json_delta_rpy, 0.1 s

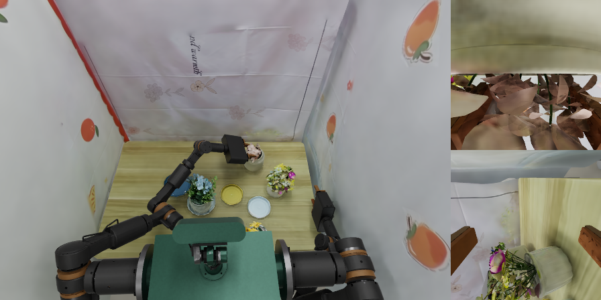R 349 -428 118, 92 0 -39, -39 2 -92, 72. L 578 -175 141, 15 -89 -43, 99 17 -1, 50. Camera -141 -43 1209, 57 0 -83, -3 -100 -2

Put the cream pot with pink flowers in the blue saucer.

{"left": {"position": {"x": -9.5, "y": 10.2, "z": 12.9}, "grip": 0.13}}
